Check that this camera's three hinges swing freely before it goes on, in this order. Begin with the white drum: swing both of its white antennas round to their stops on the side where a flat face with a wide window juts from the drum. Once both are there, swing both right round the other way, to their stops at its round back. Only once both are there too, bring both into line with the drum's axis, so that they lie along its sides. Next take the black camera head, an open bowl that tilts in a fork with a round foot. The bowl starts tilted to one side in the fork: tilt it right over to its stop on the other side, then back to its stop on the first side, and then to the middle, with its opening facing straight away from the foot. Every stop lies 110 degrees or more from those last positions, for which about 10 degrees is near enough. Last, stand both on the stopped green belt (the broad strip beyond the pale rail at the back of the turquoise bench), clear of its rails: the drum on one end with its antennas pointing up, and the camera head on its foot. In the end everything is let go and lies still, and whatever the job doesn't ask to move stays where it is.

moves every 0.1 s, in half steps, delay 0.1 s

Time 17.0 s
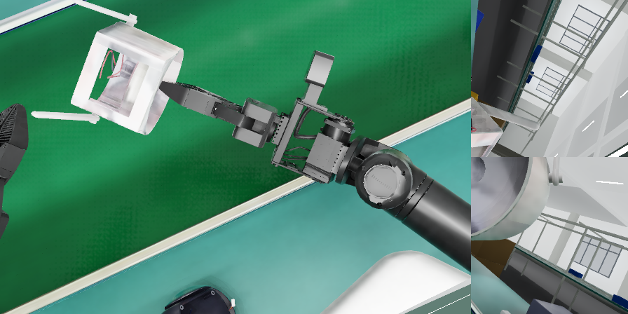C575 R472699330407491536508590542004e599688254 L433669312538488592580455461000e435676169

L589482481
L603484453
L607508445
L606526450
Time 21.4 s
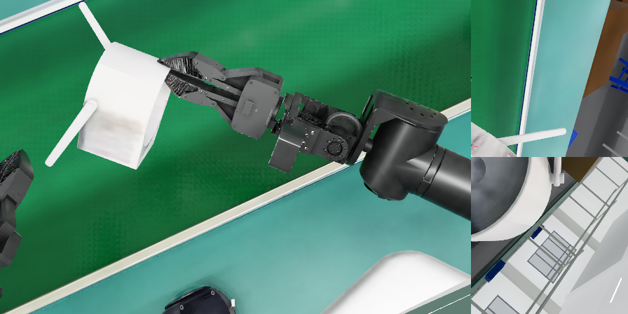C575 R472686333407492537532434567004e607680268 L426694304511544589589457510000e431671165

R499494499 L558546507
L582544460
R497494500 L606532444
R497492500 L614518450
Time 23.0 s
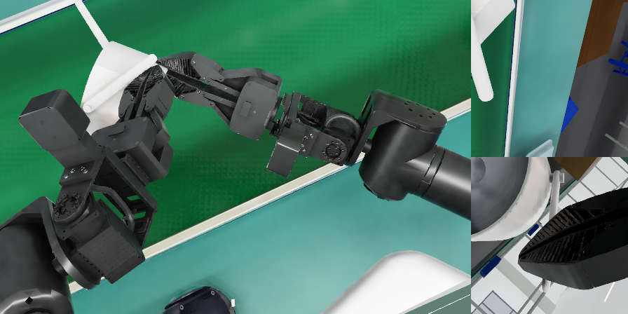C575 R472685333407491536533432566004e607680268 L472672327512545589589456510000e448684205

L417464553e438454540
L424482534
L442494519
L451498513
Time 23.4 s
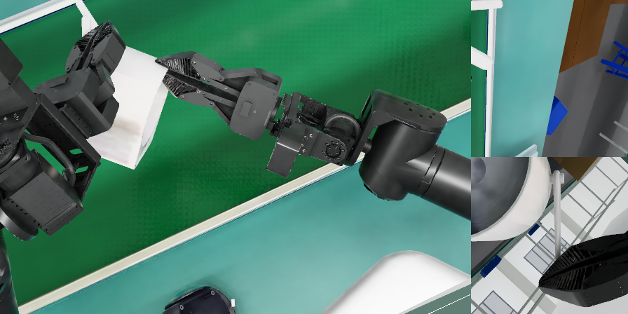C575 R472685333407491537533432566004e607680268 L458665337512544589589456509000e438677213

L473500507
L483500503
L503486469
L514470435
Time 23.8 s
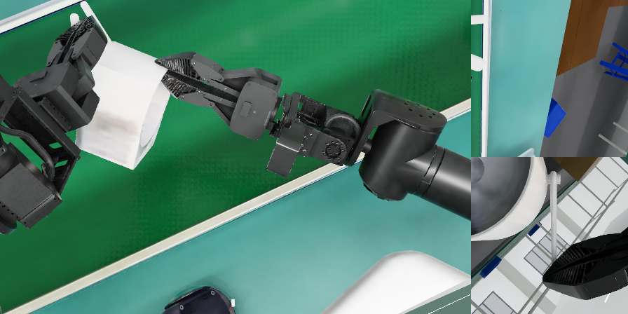C575 R472685332407491536533432566004e607680268 L454665337512544589589456510000e436675213

L512478456
L500494489
hold
hold
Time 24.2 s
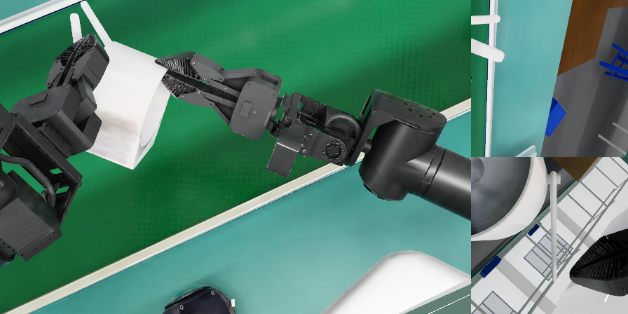C575 R472685333407491536533432566004e607680268 L456661330512544589589456510000e435676209

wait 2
L476506504
L452510509
L419514513
L405514516
L439522539
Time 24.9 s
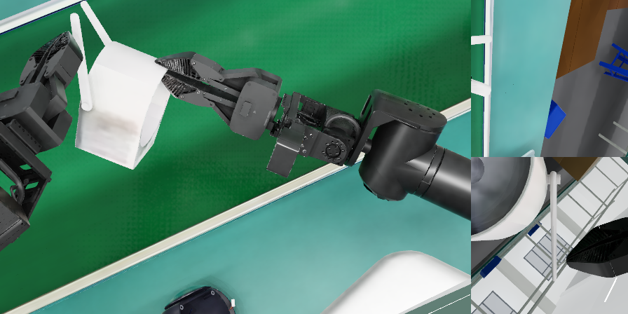C575 R472685333407491536533432566004e607680268 L445664332513544589589456509000e432674209

L486528559
L557510539
L593490511
L613486488
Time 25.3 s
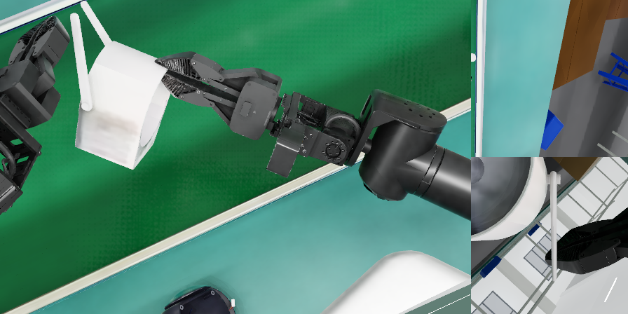C575 R472685333407491536533432566004e607680268 L444667339510545589590457512000e433673212

L616496474
L610514457
L603528444
L584544434
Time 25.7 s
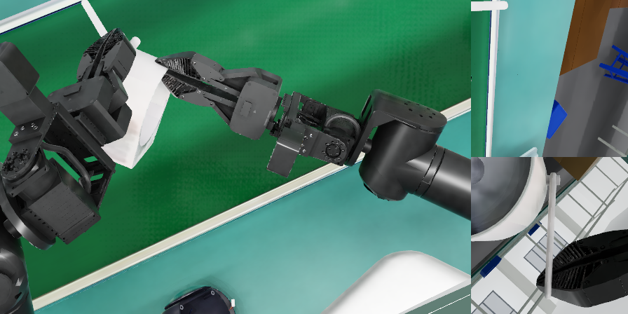C575 R472685333407491537533432566004e607680268 L464667333510544589590457511000e443680210

L572552427
L548552435e516522415
L534546443e505510421
L515540456
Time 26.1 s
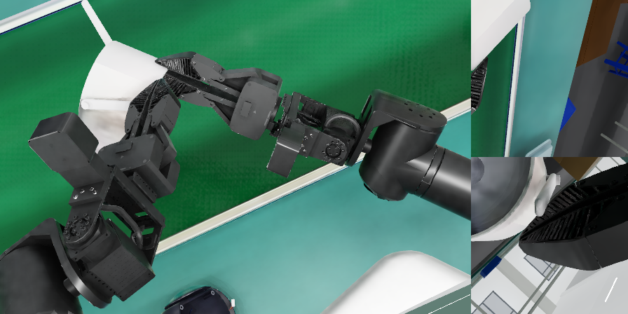C575 R472685333407491536533432566004e607680268 L476676320511543589589456510000e449686196

L512534465
L506518480
L501506493
L496476479
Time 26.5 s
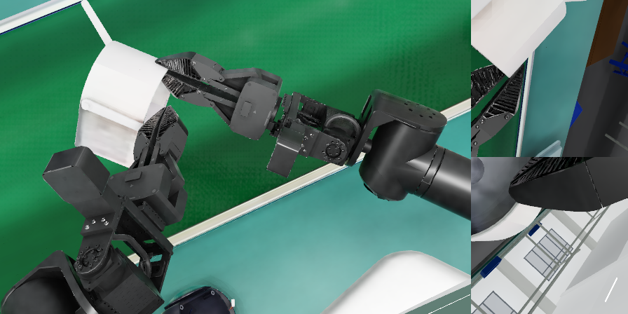C575 R472685333407491536533432566004e607680268 L477682314511544589590457510000e449687186

L493454459
R504506510475498509497 L454462447510502501500
R509512520451496519497 L418484438518506498500
R510520524442496522497 L396510446516506498500
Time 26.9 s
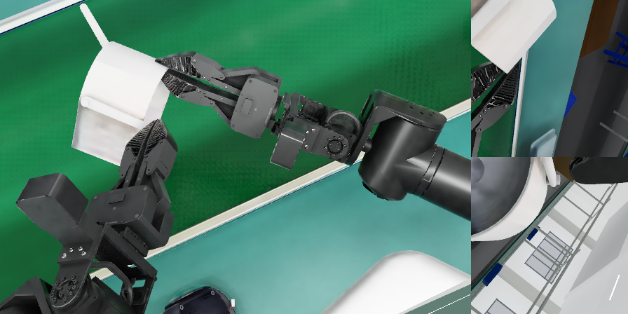C575 R472685333407491536535443575004e606681268 L473675306515539591589455504000e446684178

R509524520442496522497 L399516460516506498500
R509524514442496522497 L408522479517504497500
R506524511442494522497 L415528489516504496500
R504526507442494522497e480518469 L425532505516506496500
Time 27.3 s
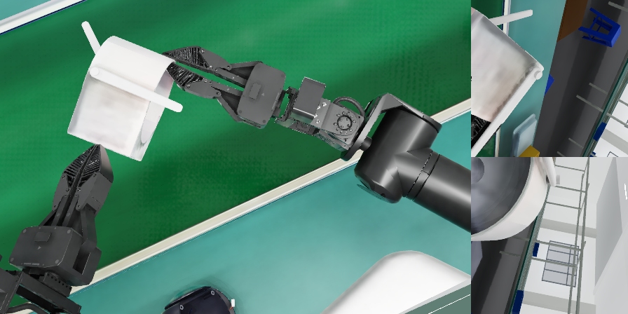C575 R473690337407491536537487592004e603683264 L455676300522525594588453492000e444677159

R503524503442496522497e480518466 L427534517516506496500
R504522499442496522497 L437540530516508496500
R501520496444496523497 L442542539517508494500
R499516490444496523497 L449546548517508494500
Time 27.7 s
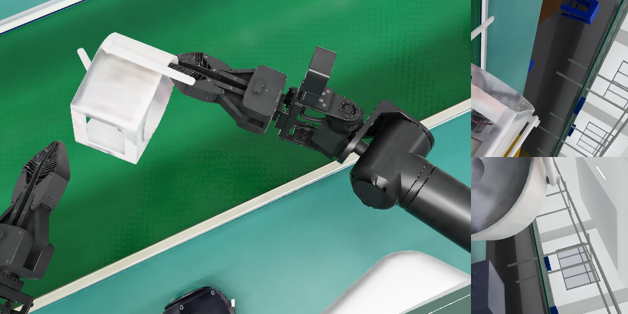C575 R474695337407492536532533589004e600686259 L441683304529512595586453480000e443677161

R497518486442494522497 L454548555517508494500
R497512483442494522497 L461548563517508494500
R496508482442494524497 L464550565518508496500
R494506477442496524497 L468552567520508494500
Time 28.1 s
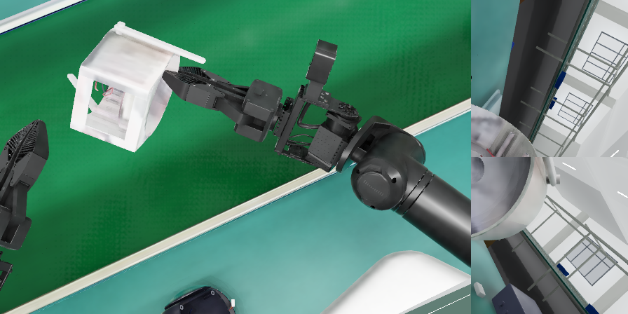C575 R473698334407492536520572567004e598688255 L431692314535499594583454468000e441681175

R494506477444496523497 L471554570518508493500
R497502486468496513497 L502534575508504494500
R501500499492500503497 L532512579
L558528552
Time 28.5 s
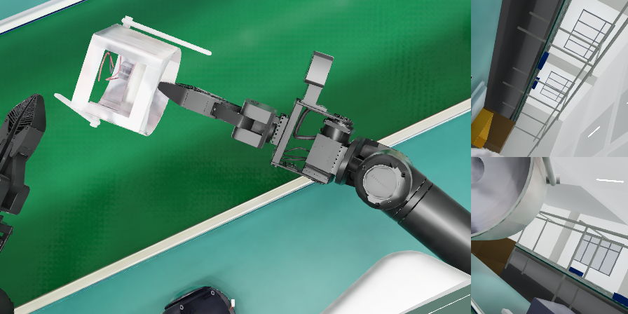C575 R472699330407492536509590542004e597689251 L428701328538489592580455461000e443684194

L571560525
Re509496511 L591574502
Re511494514 L600564492
R497500494 L609544478
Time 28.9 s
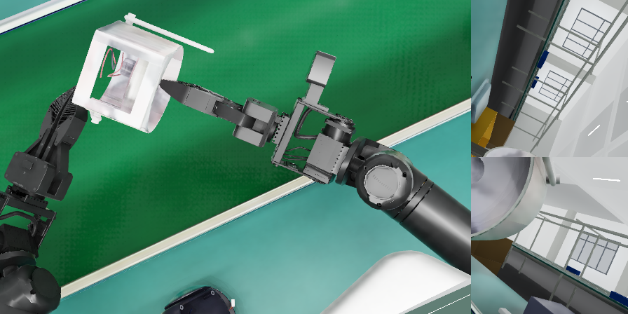C575 R472699331408492537509591541004e598689252 L442711332538488592581456461000e450686199

L613526468
L613498454
L609482447
L593460443
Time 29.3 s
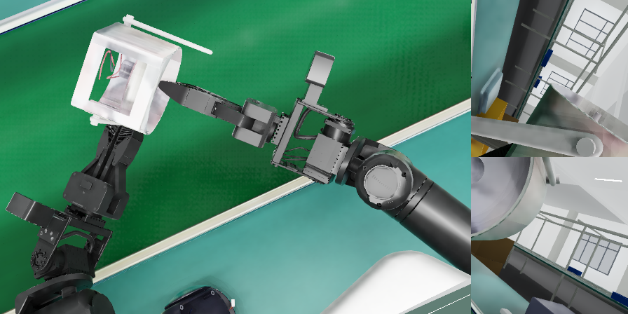C575 R472699330407492537509591542004e598688253 L463714325538489592581455461000e459690188

L577448441e499490418
Re507496513 L553446452e485486432
Re507496513 L539452460
L524460470
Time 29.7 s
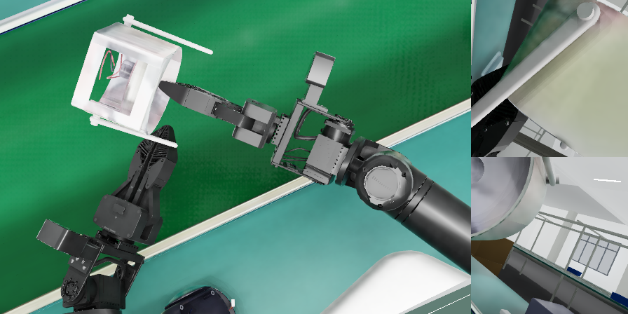C575 R472699330407492537508591541004e599688253 L475705315538489592580455461000e460689173

L515464476
L507478487
L503490497
L484514479
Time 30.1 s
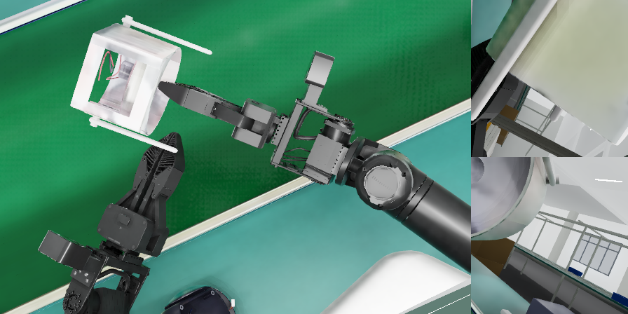C575 R472699330407492537508591542004e599688254 L478700311539489591580455460000e459687167

L467530456
L473528468
L490512490
hold
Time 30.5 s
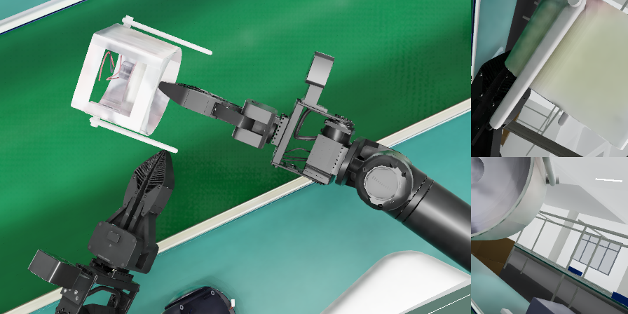C575 R472699330407492537509591542004e600687255 L474704306539489591580455460000e458685164

hold
R509504506507492493497 L501500496504510507540
R517510511513486487497 L503504489507522513540
R534514528521476476497 L498510482507532521540
R543520531528468469497 L498512479510540527540
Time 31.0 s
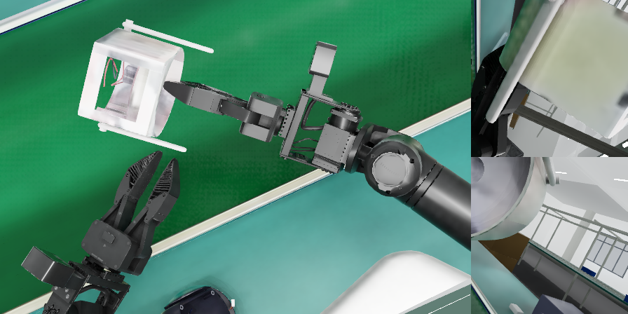C575 R474701331404497528511587547004e603684260 L475704304550488586577461450032e454685167

R551516542532466467497 L497512477512542528540
R547518535531464466497 L497514480510540527540
R547518538529466464497 L498514479510540527530
R546518539531466466497 L498514479512542528517
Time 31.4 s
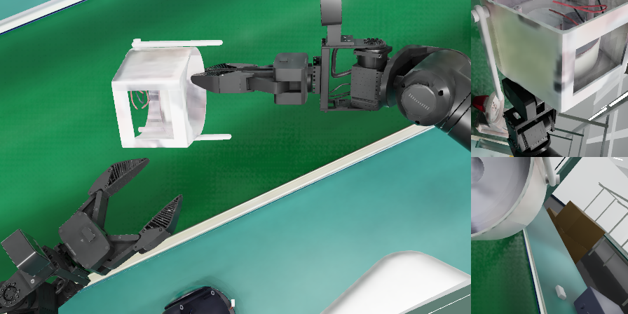C575 R484706336402518503516572568004e608673279 L475707298576495565563481425081e443682175

R546518536531466466497 L498514479512542528507
R546520536529466464497 L497512480512542528500
R544518535529464467497 L498512479512542528500
R544518535529464467498 L498512482512542528500
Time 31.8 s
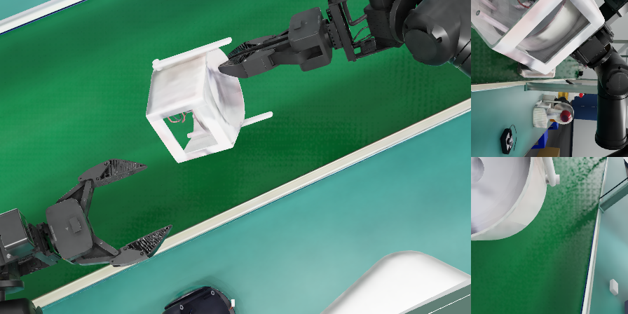C575 R494711343411544485511551585004e606660293 L475710292592508538538499408093e436680188

R547522535529466464497 L500512480510542527500
R547520535529466464497 L501510482511542525500
R545520534528466466497 L503510480511542525500
R544522532528464466497 L503510480510542527500
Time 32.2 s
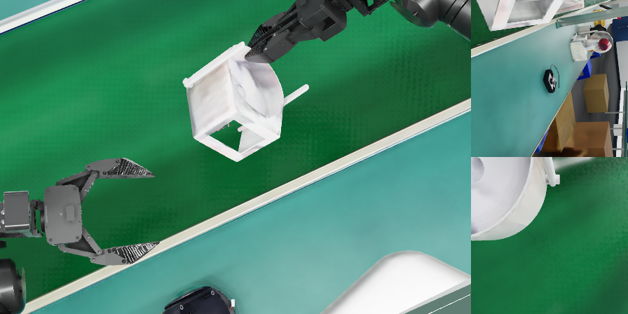C575 R505716349431568476497530595004e601650302 L475713286596525509506511401093e432676201

R545524534529464464497 L503510480512544528500e479466558
R545522534529464464497e468478516 L503510480513544527500e478462557
R547522532528464466497e472484512 L498516473512544528500
R545522531528466466497 L498516473510544527500
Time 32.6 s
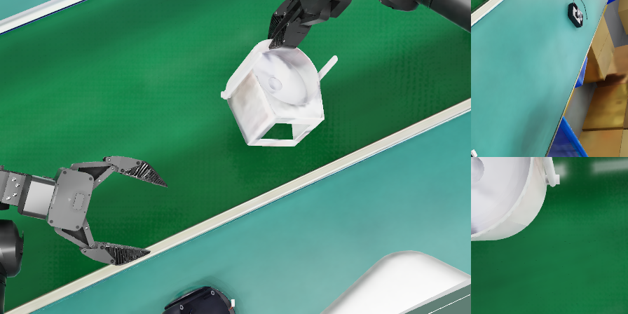C575 R515721356458588478476513596004e594644306 L475715281588545482472517406093e429670212

R548526531528466466497 L503514477510544527500
R545526531528464466497 L497518475510544530500
R548544531528466466497 L496522473510544530500
R547558529527466467497 L497522472510546530500
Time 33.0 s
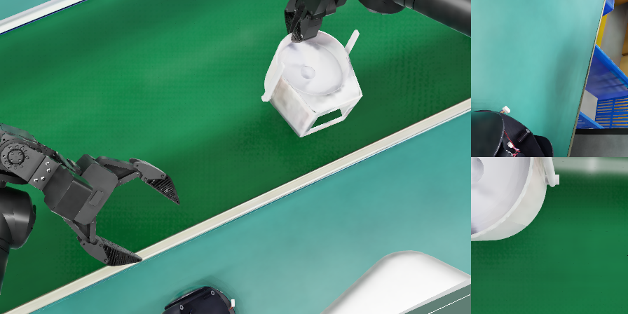C575 R524727363486599491453502588004e590642308 L475719276568562462441516421093e427663221

R530580515515480479497 L498526473512546528500
R511592506506494491497 L501532473512546528500
R508574497 L501536476509538523500
R510548496 L504536482507532518500
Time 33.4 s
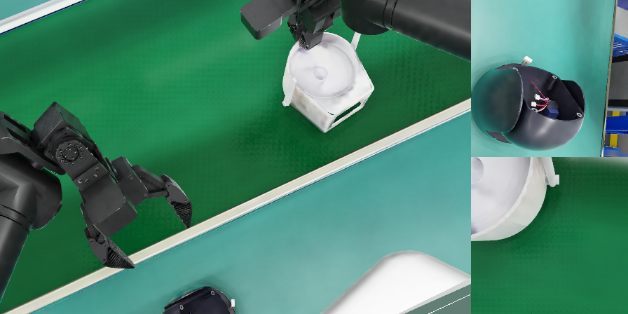C575 R529742366498600500443499582004e584645307 L473725270540577450417506444093e427657228

R504524501 L501530487506524514500e506480525
R501516499 L506520491503518508500e500474525
R501508501 L494510494501510507500
R500504500 L500504497
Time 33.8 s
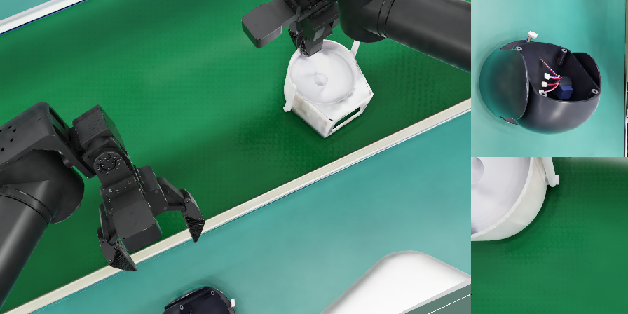C575 R529747366499600500443500582004e582647306 L473730268525582448410501457093e428655232

hold
hold
hold
R501502499501500499523 L507526482500498500500
R501500499500500500523 L514552466
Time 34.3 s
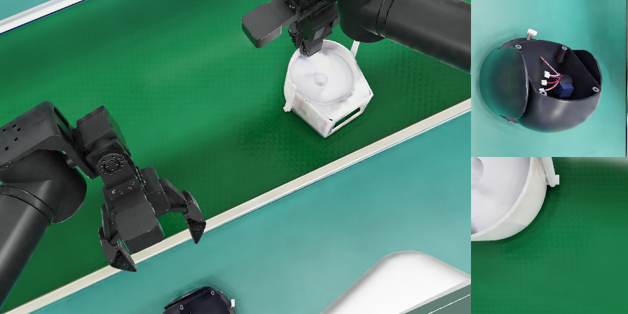C575 R529747366499600500443500582005e581647306 L474731267524582449409500458093e428655232

R501488499500500500519 L517560455497496500500
R504478501499500499508 L518556459e496504490
R499442501 L514540469e493494499
R497412503 L503528477499500501500
